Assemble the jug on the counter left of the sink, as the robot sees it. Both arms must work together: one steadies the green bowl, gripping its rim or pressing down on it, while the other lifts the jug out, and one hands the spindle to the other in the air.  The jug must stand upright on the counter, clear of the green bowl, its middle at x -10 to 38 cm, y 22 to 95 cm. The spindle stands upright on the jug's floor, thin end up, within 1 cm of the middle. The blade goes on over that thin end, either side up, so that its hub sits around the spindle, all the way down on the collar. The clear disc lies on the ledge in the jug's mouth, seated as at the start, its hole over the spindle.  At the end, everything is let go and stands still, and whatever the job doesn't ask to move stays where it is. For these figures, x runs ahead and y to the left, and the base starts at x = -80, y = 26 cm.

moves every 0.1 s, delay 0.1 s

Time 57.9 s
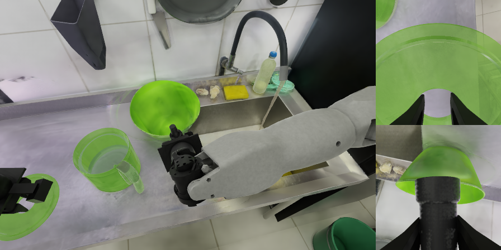C552 R495618323487562577407518469038e605585314 L401629279501600498501498400028e362556182 E488552

R499497501 L496534496498499500520
R500498500 L499535497498500500520
L502536498497501499520
L502536499497501499520
L500534499498500500520
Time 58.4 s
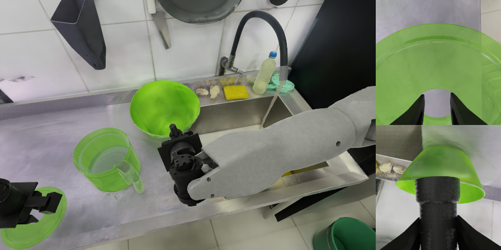C552 R495617324486562577407518469038e605586314 L399644278501600495502495400028e361558184 E488552

Re501505497 L501532498498500500520
Re501505497 L501527498498500499520
L501523499498500499520
L501518499498500500520
L502512498499500500520
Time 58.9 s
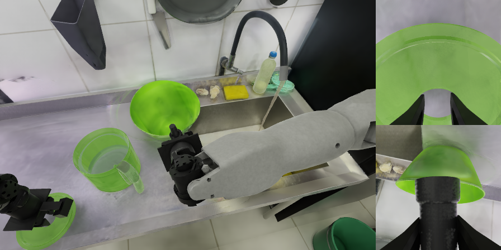C552 R495617324486562578407518469038e605587313 L399657278501600492502492400028e361561189 E488552

R499498501 L501510499500500500520e501507501
R500498501 L500510498500500500520e501507499
L500513496499500500520e501508500
L501518492498500500520
L502516492498500499520
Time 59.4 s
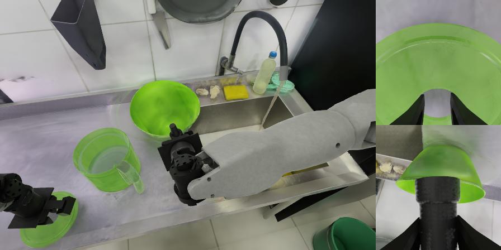C552 R495617324486562578406518470038e605587313 L399661279501600493502493400028e361563191 E488552

L502511495499500499520
L500506500500500500520
L500506500500500500520
L501504499500501500520
L501502498500501500520
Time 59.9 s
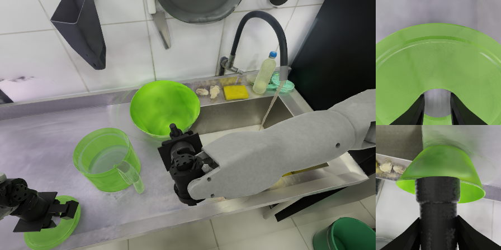C552 R495617324486562578406518469038e605587313 L399664279502600492502492400028e361564192 E488552

L501501498500500500519
L501501498500500500520
L501501498500500500520
L500500498499500500519
L500500499500500500520
L500499500500500500519
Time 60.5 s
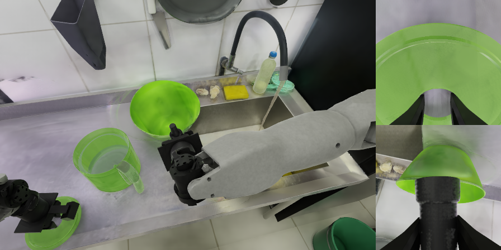C552 R495617324486562578406518469038e605587313 L399665278502600492502492400028e361564192 E488552

L500499500500500500519
L500499500500500500496
hold
hold
hold
hold
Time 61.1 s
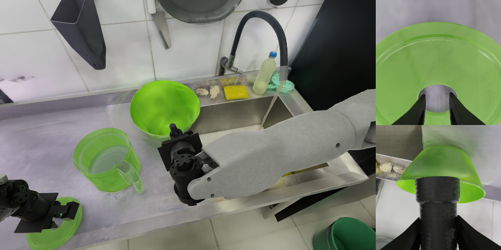C552 R495617324486562578406518469038e605587313 L399665278502600492502492400025e361564191 E488552

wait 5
L500493500
L500487500
L500468500
L498453501
L496442503
L497441502
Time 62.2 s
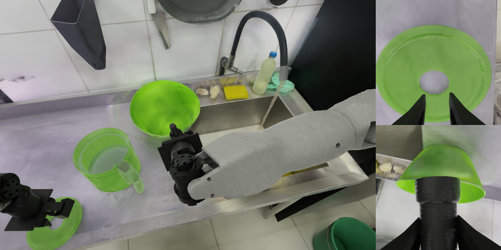C552 R495617324486562578406518469038e605587313 L400653278502600491501491400025e361561189 E488552

L499442501
L499442502
L504443505501500499500
L509444507
L520449513501502497500
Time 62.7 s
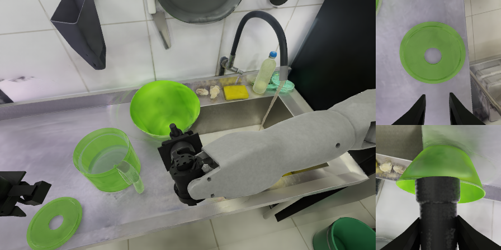C552 R495617324486562578406518469038e605587313 L401626279502600491501491400025e361556184 E488552

L528453518502503496500
L532466521502504495500
L533476520501505495500
L531482518500504496500
L531484519500504496500
